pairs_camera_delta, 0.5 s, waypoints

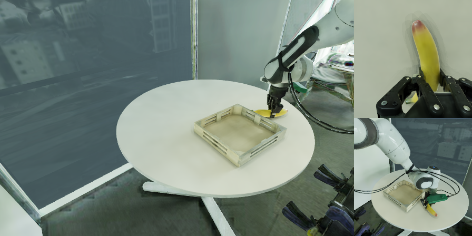R 496 -21 973, 4 83 55, -5 56 -83, 34. Camera 563, -4 -83 -56

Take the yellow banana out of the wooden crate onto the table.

position x=+0 y=+0 z=+2 rotation rx=+0.0 ry=+0.6 rz=+0.1 grip=-28
